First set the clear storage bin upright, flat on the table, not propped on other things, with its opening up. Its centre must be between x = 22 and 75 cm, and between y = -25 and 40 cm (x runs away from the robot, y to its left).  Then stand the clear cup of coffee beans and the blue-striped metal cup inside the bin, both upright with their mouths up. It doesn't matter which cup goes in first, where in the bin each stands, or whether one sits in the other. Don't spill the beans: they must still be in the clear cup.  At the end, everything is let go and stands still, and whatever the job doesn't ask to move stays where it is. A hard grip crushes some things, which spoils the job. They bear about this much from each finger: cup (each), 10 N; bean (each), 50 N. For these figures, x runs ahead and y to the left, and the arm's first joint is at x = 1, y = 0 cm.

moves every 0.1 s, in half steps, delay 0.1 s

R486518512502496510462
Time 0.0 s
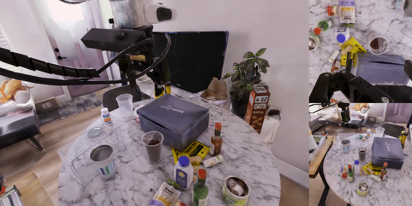C527 R493544349502599515420493559088e395456272

R474536523502492520462
R452566543505486538465
R439588557507482551475
R436598566507480559484
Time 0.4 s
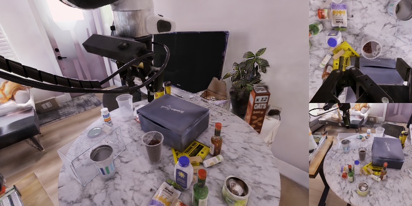C527 R487550352491598516419483556061e398455275

R441600573508478560494
R446600576508478560500
R447600578506478561500
R447600578507476563500
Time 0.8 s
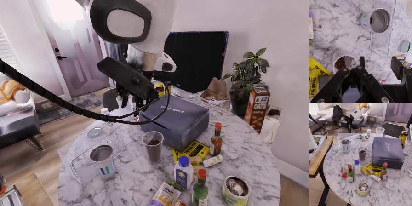C527 R475565361460590517423457547050e410456288

R448600580509476562500
R449600581509476562500
R449602581509478562500
R451596580509478559500
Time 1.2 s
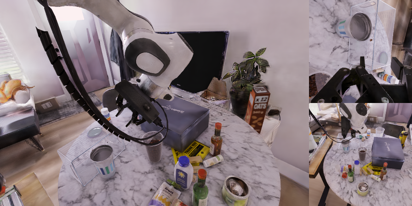C527 R463580371433573514436433538050e425464308

R454592578511480558500
R471572564509484548500
R485550552509488538500
R501522536509494523500
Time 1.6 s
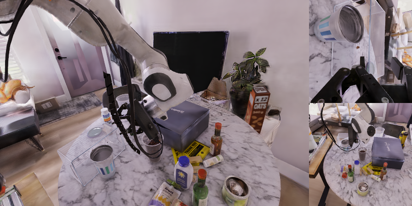C527 R454595379415552507452418532050e437479325

R511498526507498514500
R514482520507500507500
R513474515506500505500
R509476513505502504500
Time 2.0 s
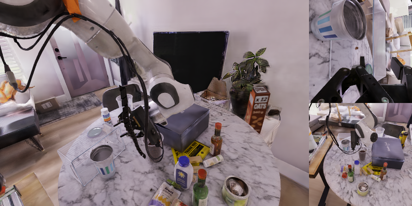C527 R453599382412547505457415530050e442485330

R505480511505502504500
R504486509
R502492506
R499496503
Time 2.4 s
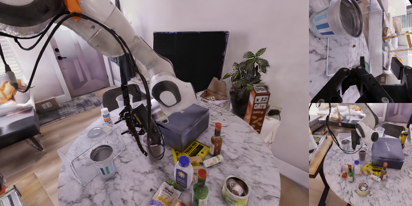C527 R454597383411546507458414528050e442485329

hold
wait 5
R477512502
R453524503
R427538504
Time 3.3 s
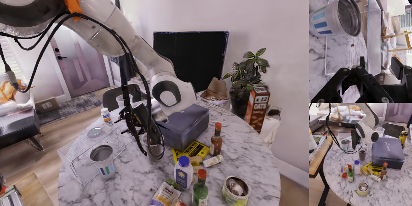C527 R453596383411544507459413528050e442486329

R411552506
R407552503
R412548503
R424538499501502494500
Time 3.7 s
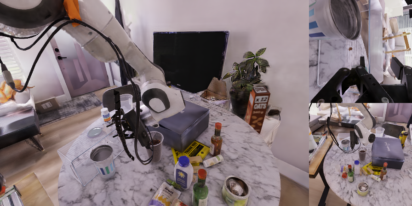C527 R442603385410543507461412528050e440486331

R434532497500504493500
R458520495500504493500
R475508493500504493500
R490502492502502492500
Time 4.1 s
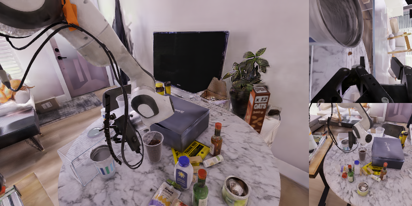C527 R433608386410542507461412528050e438485333

R495498493503502493500
R497498495503502493500
R497500495501502494500
R495500493
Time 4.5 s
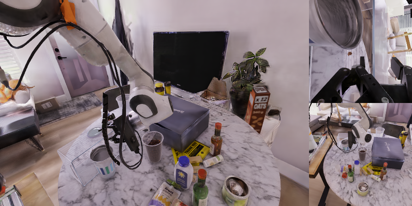C527 R433608386410543507460413528050e437484332

R497500495
hold
hold
hold
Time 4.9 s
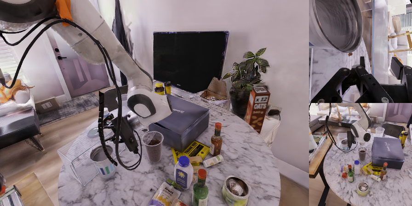C527 R432607385411545508459413528050e436483331

hold
hold
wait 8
R499498503500500500488
R498492504500500500488
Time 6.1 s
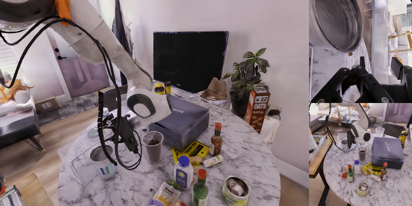C527 R432607385411545508459413528049e436483332

R491484508500500500483
R482478513500500500493
R469470522500500500488
R458460527499500498495
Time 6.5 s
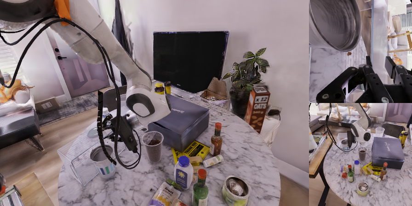C527 R431607387411545508459413527030e435482332

R443456534497500499489
R436454537497502499494
R431458538497502499487
R432466535496504498493
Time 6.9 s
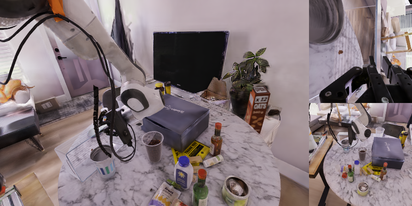C527 R424603392411544507459413526019e431480332

R442476528496504498482
R450484523496504498488
R464486515494504499490
R472486509496504501500
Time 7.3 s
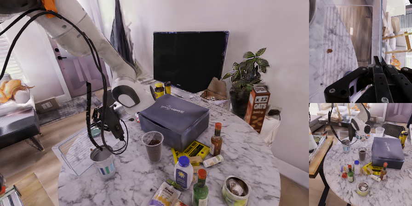C527 R416601397411545507458413526004e428478332

R474482511491504494500
R469478512489504488500
R459474521480504475497
R449470525474504462497
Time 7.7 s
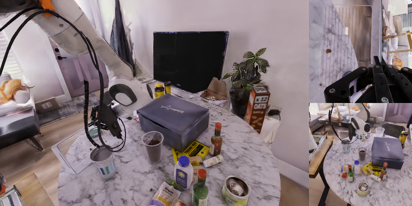C527 R414601399412548507456415529004e425477332

R445474526467502452497
R446474520462500446497
R454482515460500442497
R464490511459502441497
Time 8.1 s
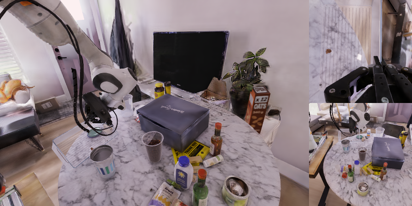C527 R407601405425567498439432540004e416472330

R477504506458502439497
R486514505458502439497
R496526508461504440497
R502534513462504441497
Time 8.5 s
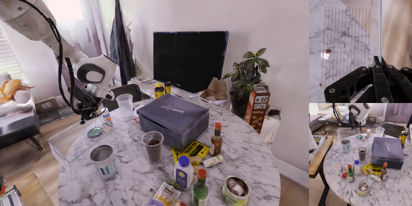C527 R401603406448584482422463551004e408470330

R505548518465504446497
R508558521469504451497
R512560524474502459497
R512558524479502466497
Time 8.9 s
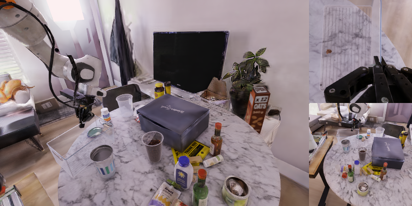C527 R399612406472590467417494555004e402474336

R514542520487502478497
R517526517491502484497
R519510514495502489497
R521500512497502492497
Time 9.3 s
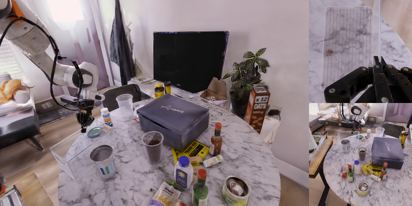C527 R398618407477590463417502555004e400479341

R518494509497500492497
R516494509497500492497
R515494507498500494497
R513494508498500494497
R513494508498500494497
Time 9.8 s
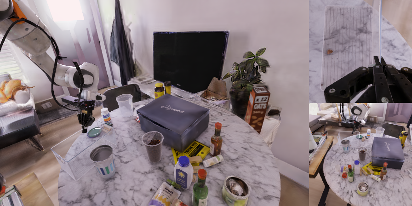C527 R399619408478590463417503556004e400480342

R512494506498500494497
R508494504
R503496501
R499496496
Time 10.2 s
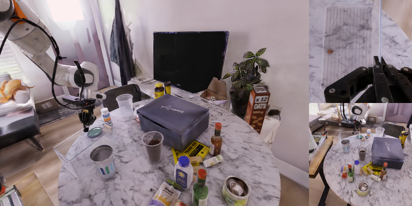C527 R401619409481591463417505556004e400480342

R498496494
R498496494
R498496497
hold
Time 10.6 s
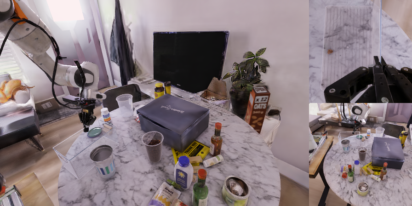C527 R401618409481591462417506556004e400480342

hold
hold
hold
R497498499500498500516
R497498499500498500516
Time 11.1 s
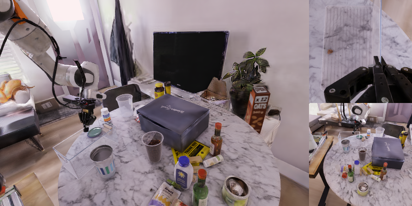C527 R401618409481590462417506556004e400480342

R498498501500500500515
R500502500501500502506
R506480508
R511456516
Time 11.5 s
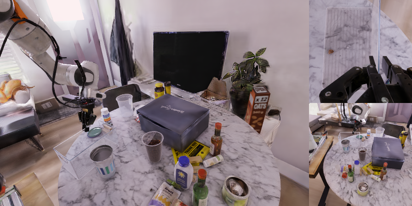C527 R401617409481590461417506556020e400480342

R522420528503498501500
R531396534504494502500
R560406495515478507522
R586428452525462512522
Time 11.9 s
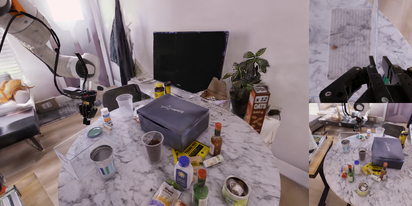C527 R404607413481590462416505554021e402477339

R608460406534446518520
R617482375540438523510
R617500360543434526500
R614508355544434528500
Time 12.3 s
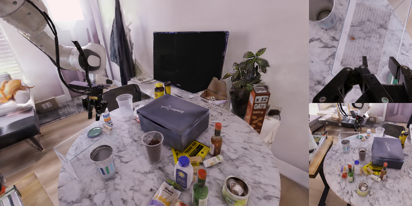C527 R423599401480594471405488528042e407468326

R609518359543434531500
R603524365543434534500
R594530379540438533500
R588532392537444533500
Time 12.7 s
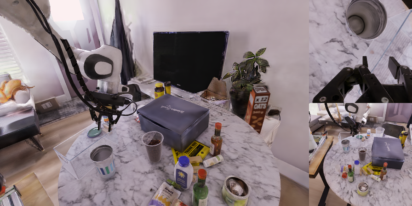C527 R439601382474594478404473497042e412463315

R566528423533456526500
R545524449525468519500
R520518479518480512500
R501514497512488506500
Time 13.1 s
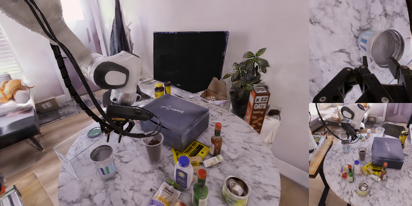C527 R451603369466592483411462473042e416462312

R492514506511494505500
R492512506508496504500
R493512507507498503500
R493512507507500503500
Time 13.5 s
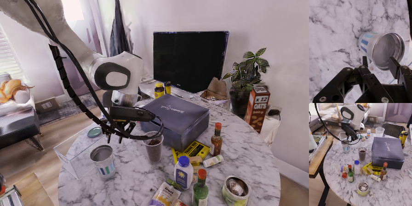C527 R452604368465592484413462469042e416462311

R496512505
R501512504
R504510502
R506506501
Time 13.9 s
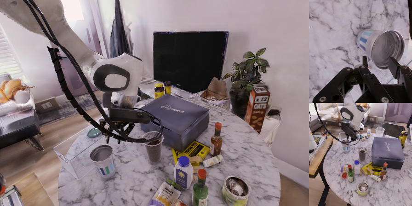C527 R450605369464592486414461468042e416462312

R503502501
hold
hold
hold
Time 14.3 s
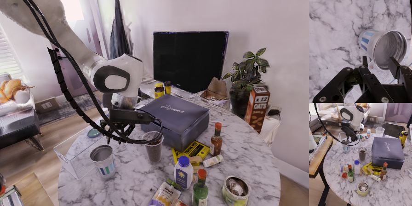C527 R451605369464592486413462468042e417463312

hold
R491520497
R481542494
R474562491
R472574491
R474574491
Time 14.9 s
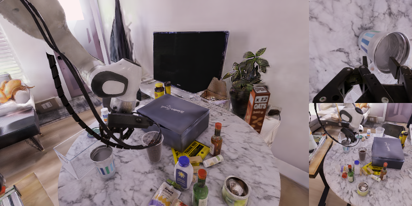C527 R449610368464593487413462468042e417463314

R477568494
R484546499
R490526502
R495510506
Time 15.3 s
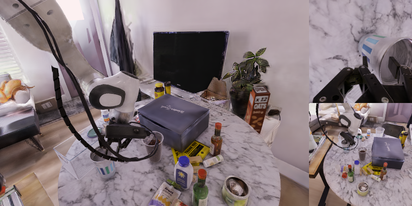C527 R446619366465592486413462469042e418466319

R496500508
R497498507
R499498506
hold
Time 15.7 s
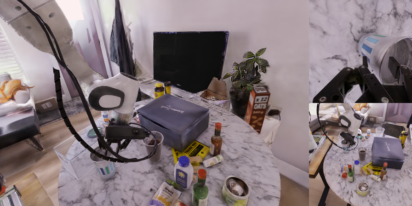C527 R445620367465592486413462468042e419467320

R504498502
R503498501
hold
hold
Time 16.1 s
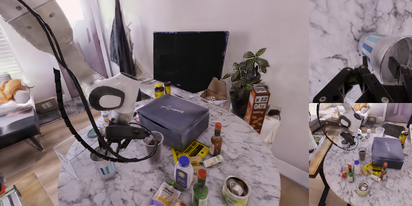C527 R445620367464592486413462468042e419467320

hold
hold
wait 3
R500500500500498500467
R500500500500498500467
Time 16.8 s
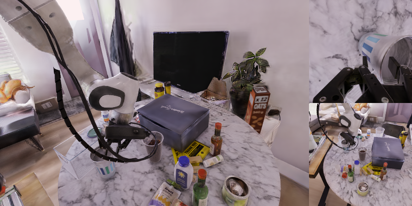C527 R445620367464592486413462468039e419467320

R500500500500500500470
R500500500500500500480
R500500500500500500489
hold
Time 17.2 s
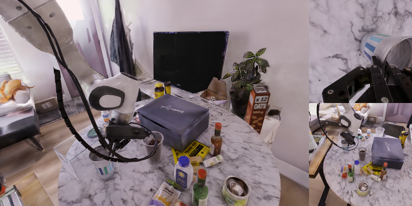C527 R445620367464592486413462468010e419467320

hold
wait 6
R495498496496500505500
R491496494495500511500
R485490493495500513500
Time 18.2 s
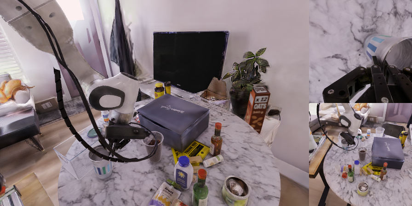C527 R444620367463592486414460468009e419467320

R487488495495500513500
R488474496495500513500
R488460496496500512500
R493436497497500509500
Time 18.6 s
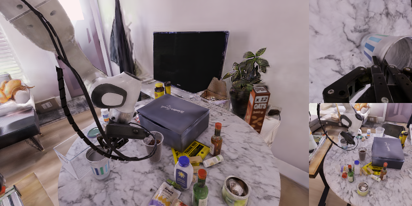C527 R443618366458589483416455469009e419466319

R496412498
R501376494
R503350491
R505330487
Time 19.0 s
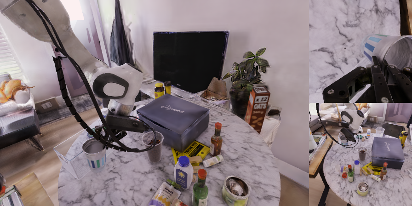C527 R441607367454587483419451468009e417464314

R504324485497504495500
R479340498497504495500
R453360513497504495500
R417410535494502495500
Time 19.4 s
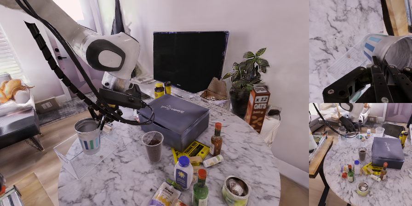C527 R440583369453587485419451468009e411458300

R390454555493502493500
R376504567492502496500
R373538569493502497500
R400554560496504498500
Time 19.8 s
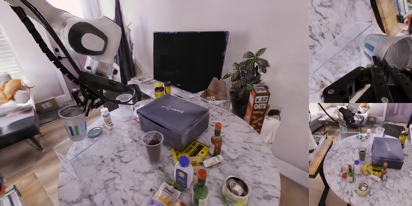C527 R424574377455588484419452467009e406456296

R424562548496506498500
R459548529496508498500
R484532516496508498500
R498518508498508497500
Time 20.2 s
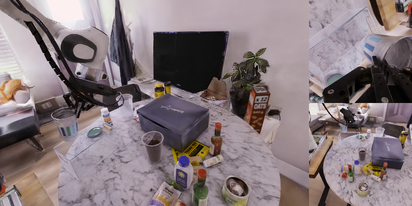C527 R412580384455587482419452467009e405457301

R502508506501506497500
R502506506501506497500
R502506506501506497500
R499506503499506498500
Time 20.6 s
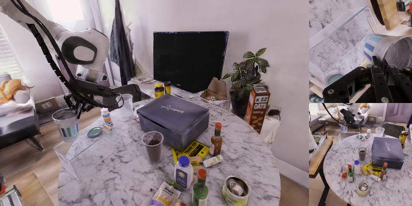C527 R412581385455588483418452468009e405457302

R498504501
R497504499
R499504498
R499504498
